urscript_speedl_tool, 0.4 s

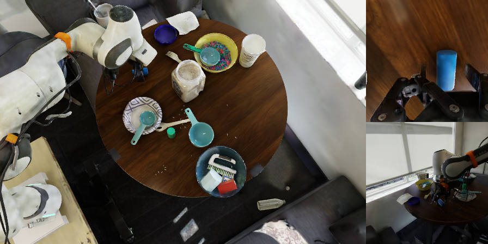R -173 952 506, -1 100 -1, -18 1 98, 67. Camera 968, 0 96 29, 100 0 0

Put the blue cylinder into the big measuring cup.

speedl(in_tool([0.002, -0.001, -0.001, 0.00, 0.00, 0.00]), a=5)
rq_move(62)
